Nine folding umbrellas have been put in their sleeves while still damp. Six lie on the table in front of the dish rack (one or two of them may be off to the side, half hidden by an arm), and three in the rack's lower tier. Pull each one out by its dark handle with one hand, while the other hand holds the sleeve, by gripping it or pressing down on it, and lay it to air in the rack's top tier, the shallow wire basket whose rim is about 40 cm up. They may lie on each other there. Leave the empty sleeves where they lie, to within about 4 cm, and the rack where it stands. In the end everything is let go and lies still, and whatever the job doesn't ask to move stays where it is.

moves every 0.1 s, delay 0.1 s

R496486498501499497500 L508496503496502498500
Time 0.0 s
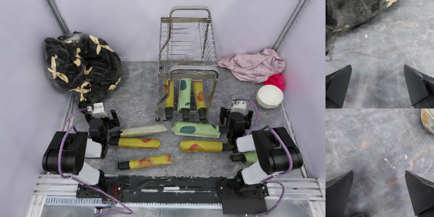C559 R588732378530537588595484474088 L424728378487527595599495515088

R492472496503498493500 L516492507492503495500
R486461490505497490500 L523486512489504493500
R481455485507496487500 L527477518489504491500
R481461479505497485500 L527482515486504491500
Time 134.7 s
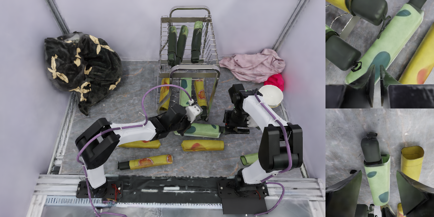C559 R571725356511599498486499401058 L530721359568559544555500416008

R498528507499496500500 L517515510500497500500
R499532505499496500500 L511516507499497500500
R501532505499497500500 L508514507500497499500
R501528505 L505507505500497498500
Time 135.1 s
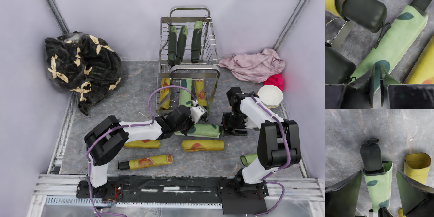C559 R571732357510599498487499401058 L534727361567560544555501417008

R501524506 L505503505500497497500
R501518505 L498513500498498501500
R501513504 L493520496496498504500
R502510503 L490526493494498507500
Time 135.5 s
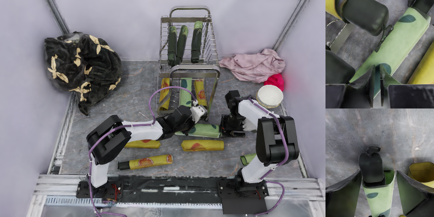C559 R571737357510599498488499401058 L535727362567559546556501417008

R502508501 L489526493494498507500
R502509499 L487530492493499508500
R502510497497498500500 L485533490493499509500
R502511497497498500500 L483535489492499510500
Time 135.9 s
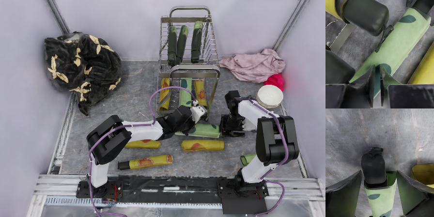C559 R571738358510599500488501401058 L535727362567559546556500417008

R502511497497498500500 L482538488491499511500
R502510497497499500500 L480540487491499512500
R502509497497499500500 L479543486490499513500
R502509497497499500500 L478545485490499514500
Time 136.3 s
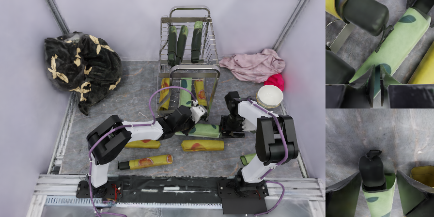C559 R571739357510599499489500401058 L535727362567559546556500417008

R503509497497499500500 L477546485490499514500
R502509497497499500500 L477546485490499514500
R502508498497499500500 L477546485490499514500
R502507498497499500500 L477546485490499514500
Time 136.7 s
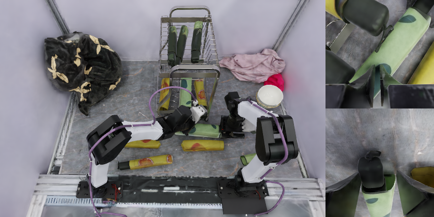C559 R571740357510599499489500401058 L535727362567559546556500417008

R502507498497499500500 L477546485490499514500
R502507498497499500500 L477546485490499514500
R502506499 L477546485490499514500
R501503500 L477546485490499514500
R501503500 L477546485490499514500
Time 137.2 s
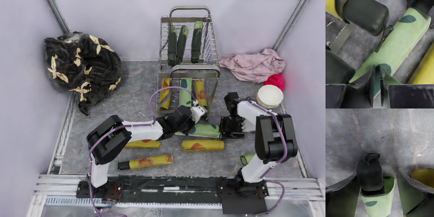C559 R571741357510599497490498401058 L535727362567559546556500417008

R500503500499499500460 L477546485490499514500
R500503500499499500460 L477546485490499514500
R500502498498500500460 L477546485490499514500
R501502498498501500467 L476546484489499514500
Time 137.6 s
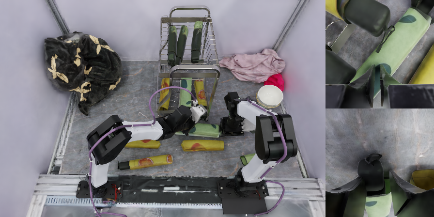C559 R571741357510599498491499400034 L535727362567558547557501418008

R501502498498501500466 L477546484489499514500
R501502498498501500466 L477546484489499514500
R506499499499501500490 L477546484489499514500
R511495500500501500490 L477546484489499514500
R522491499500501499490 L477546484489499514500
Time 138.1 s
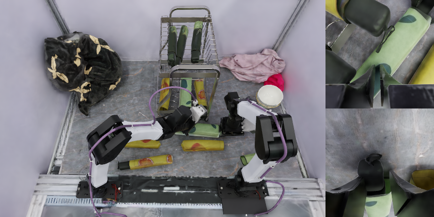C559 R571741357510599498491499400035 L535727362567558547557501418008

R531488498500501498490 L477546484489499514500
R540487496500500492490 L477546484489499514500
R546486497500500487490 L477546484489499514500
R540486498500500486490 L477546484489499514500
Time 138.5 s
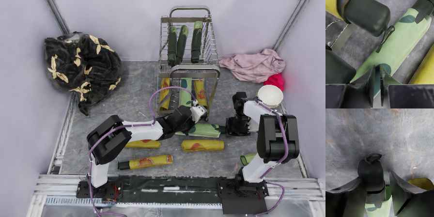C559 R579740356511599496490497400035 L535727362567558547557501418008

R546486497500499482490 L477546484489499514500
R554485496500499478490 L477546484489499514500
R552485497500499478490 L477546484489499514500
R560485496499499475490 L477546484489499514500
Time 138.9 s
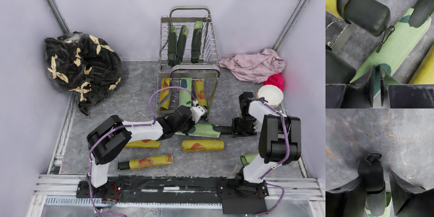C559 R586740356516599496490497401035 L535727362567558547557501418008

R564485496499499472490 L477546483489499514500
R561486496499499473490 L477545484489499514500
R566485496499499471490 L477546484489499514500
R569485495499499471490 L477546483489500514500
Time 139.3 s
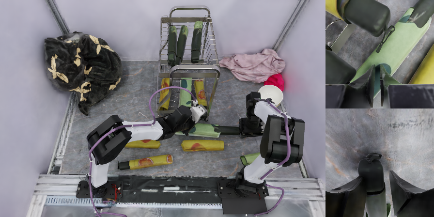C559 R596739355525597495490498401035 L535727362567558547557501418008

R564485495498499473490 L477546483489500514500
R563485494498500476490 L477546484489499514500
R558486495499500480490 L477546484489499514500
R555486495499500482490 L476546484489499514500
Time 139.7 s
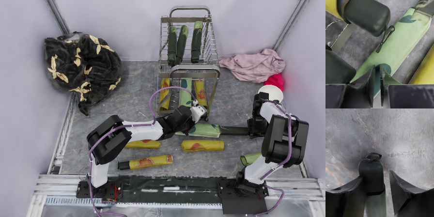C559 R608739354535594495490498400034 L535727362567558547557501418008

R550487496499499484490 L477546484489499514500
R540487499499499485490 L477546484489499514500
R534488500499498487490 L477545484489499514500
R530488500499499488490 L477546484489499514500
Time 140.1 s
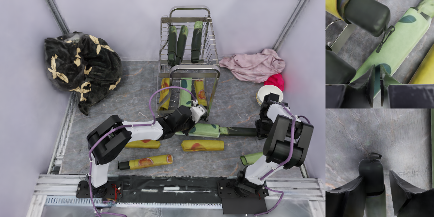C559 R617738352540592495490499401035 L535727362567558547557501418008

R528489500499499490490 L477546484489499514500
R528489501500500490490 L477546484489499514500
R528489502500500490490 L477546484489499514500
R527489504501500491490 L477546484489499514500
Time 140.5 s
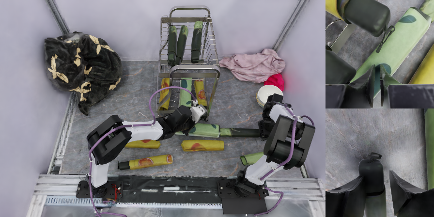C559 R621738351541591494491497400035 L535727362567558547557501418008

R525489505501500491490 L477546484489499514500
R522489506501500491490 L477546484489499514500
R519489508502500492490 L477545484489499514500
R518488508502500492490 L477546484489499514500
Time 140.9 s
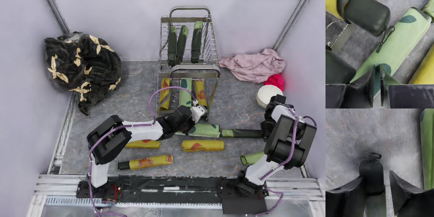C559 R623738350542591493491496400035 L535727362567558547557501418008

R518488508502500492490 L477546484489499514500
R518488508502500492490 L477546484489499514500
R517489508502501492490 L477546483489500514500
R514491507502501493490 L477546484489500514500
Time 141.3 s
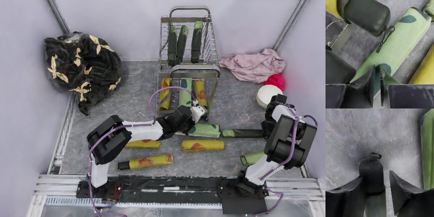C559 R624737351544590493492496400035 L535727362567558547557501418008

R509494506502502495490 L477546483489499514500
R505497504502502497490 L476546484489499514500
R503498503502502498490 L477546484489499514500
R502499502 L477546484489499514500
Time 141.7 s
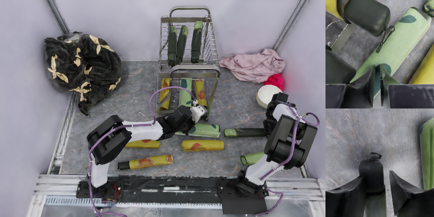C559 R627736352547588494493497400035 L535727362567558547557501418008

R502499502 L477546483489499514500
R502499502 L477545484489499514500
R501499502 L476546484489499514500
R501499502 L477546484489499514500
R501499502 L477546484489499514500
R501499502 L477546484489499514500
R501499502 L477546484489499514500
R500500502 L476546484489499514500
L477546484489499514500
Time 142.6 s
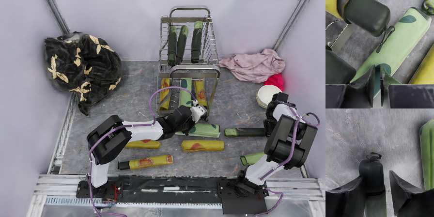C559 R627736352548587494491498400035 L535727362567558547557501418008

L477545484489499514500
R498501500 L477546484489499514500
R497501499 L477546484489499514500
R496501499 L477546484489499514500
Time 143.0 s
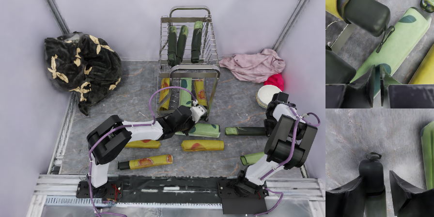C559 R628735353550587494490499400035 L535727362567558547557501418008

R496501498 L477546484489499514500
R498507499 L482534487492500510500
R499513499 L488522491494500507500
R499513499499499502516 L494511495497499503500
R499513499499499502516 L498501498499499500500
R498511499499499502516 L499500499
R484510496498498511500 L495496496
R473510493497497518500 L492492493
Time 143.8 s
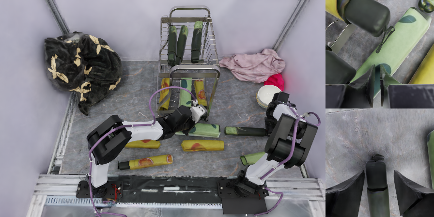C559 R630736355552585497489503401049 L535727363567558547557501418008

R470510493497497520500 L490490492
R469510493497497522500 L488487491
R471511494497497521500 L486485490
R473511493497497521500 L485487490
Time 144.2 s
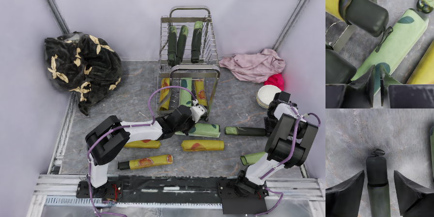C559 R628736355545589498488503401050 L534725362567558547557501418008

R474511492497496520500 L484492489
R474509492497496519500 L484495489497499501500
R473509493497495519500 L484497489497499502500
R472510493497495519500 L484496489497499502500
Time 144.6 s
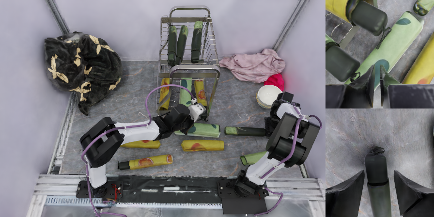C559 R627737355538592498486503401050 L533721361568557547557501418008

R472510493497494518500 L486496490
R473509493497494517500 L488498491
R473509492496494515500 L489501492
R474509492496494515500 L490503493497499502500
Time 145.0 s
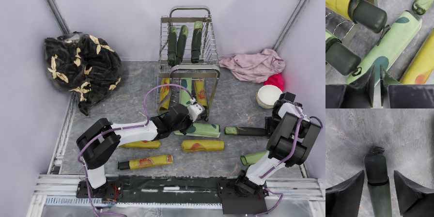C559 R627737355535594499485504401050 L532719360568557547557501418008

R475509492496494514500 L490503493497499502500
R477508492496494513500 L490503493
R480506493497496511500 L492502494
R486503495498497507500 L495500497
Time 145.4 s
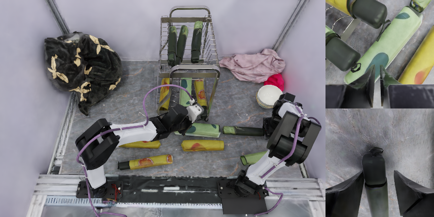C559 R623739354527596497488500401050 L530720359567559546557500418008

R494500499500499503500 L498499499
hold
hold
R502499501
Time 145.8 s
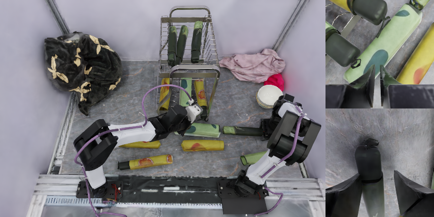C559 R620739353521598496490499401050 L529720358566559546557499418008

R502499501
R502499500
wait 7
R504500499
R506500499
R506502499
R505505498
R503508498
R502508498
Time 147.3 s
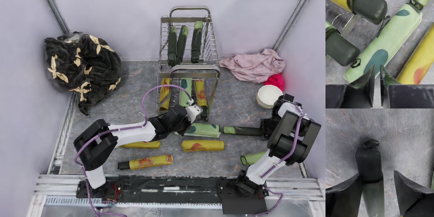C559 R620739353522597496490499400050 L529720358566559546557499418008

R502507499499500501460
R502505499499500501460
R501505498499500501460
R501505498499500501463
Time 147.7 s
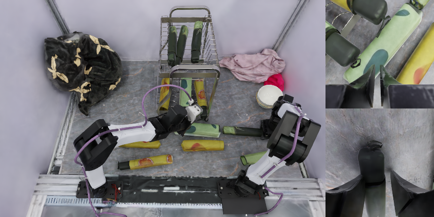C559 R620740353523597497490499400037 L529720358566559546557499418008

R501505498499500501464
R501504498499500501464
R501504498499500501465
R501504498
R501504498
R501504498
R501504498
R501504498
R501504498
R501504498
R501504498
R499492500499500502508
R497481501500500503500
R494463501500500507500
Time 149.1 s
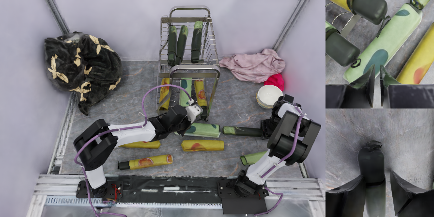C559 R620740353523597497490499400037 L529720358566559546557499418008

R492446503502500510500
R485434507504499512500
R477429506505499514500
R466428503506499515508
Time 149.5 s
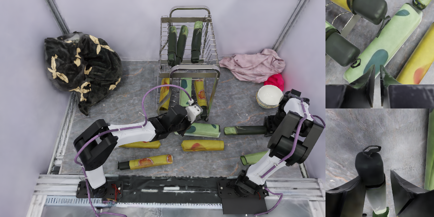C559 R621730354517598495490497401038 L529720358566559546557499418008

R460428501507499516500
R456429501511499516500
R455429501515499516508
R454428503520499516500
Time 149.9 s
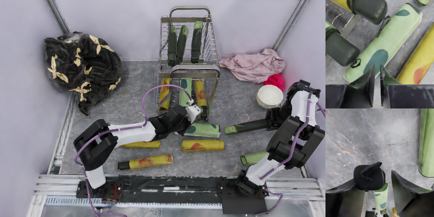C559 R616714355508600499490500400041 L529720358566559546557499418008

R455427505524498516500
R462427506527498513500
R468428507530498510508
R476444507524498508500
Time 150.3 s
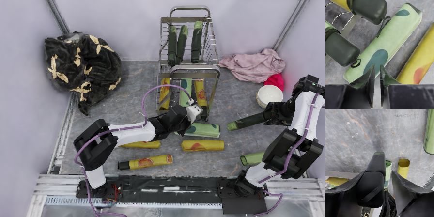C559 R608698355499599516491516402042 L529720358566559546557499418008

R481458507518498506500
R484471508512497506500
R486478509510497505500
R487478508510498505500
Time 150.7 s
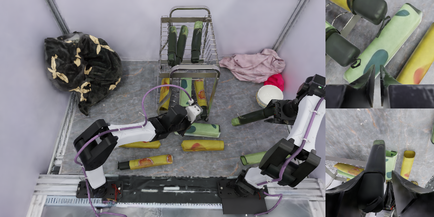C559 R605691354496597525490525404042 L529720358566559546557499418008

R489478509510498504500
R490480508509499503500
R492484506507499502500
R493490503505499502500
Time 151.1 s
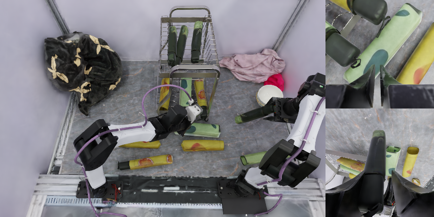C559 R604688356493595530491530405042 L529720358566559546557499418008

R496495502503500502500
R499499501
hold
R501501501
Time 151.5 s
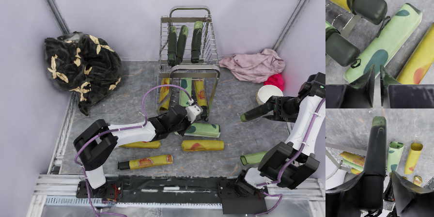C559 R602685356491594534491533406042 L529720358566559546557499418008

R502501501
R502501501
R502501501
R501501501
